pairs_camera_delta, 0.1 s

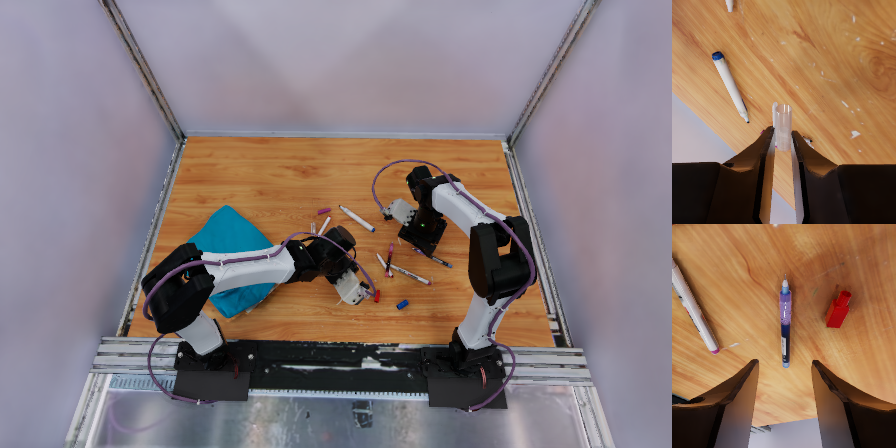R 260 63 1021, 2 52 86, 50 -74 44, 42. L 8 81 992, 43 10 90, -64 73 23, 13. Camera 970, -1 -51 -86

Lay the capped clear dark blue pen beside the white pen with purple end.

R: grip=-1 | L: position x=+21 y=-18 z=-21 rotation rx=+4.1 ry=+3.9 rz=-3.4 grip=-13
